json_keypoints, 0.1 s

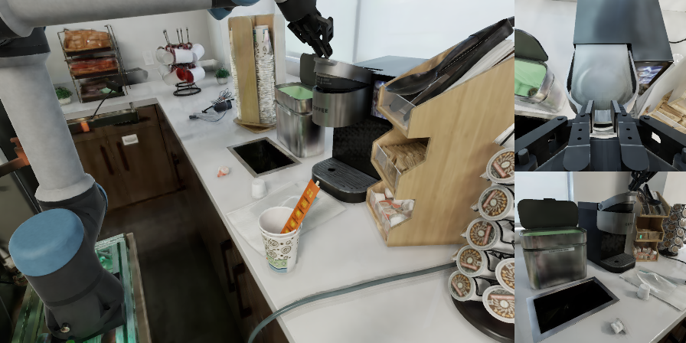R 662 61 394, 58 7 -81, 12 -99 0, 20. Camera 211 -548 497, 33 80 -50, 90 -43 -9
{"arm": {"points": [592.2, 52.1, 491.0, 659.9, 80.5, 394.0, 664.6, 40.5, 393.9]}}

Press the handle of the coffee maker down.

{"arm": {"points": [585.8, 51.6, 477.1, 653.2, 80.1, 379.9, 658.0, 40.0, 379.8]}}
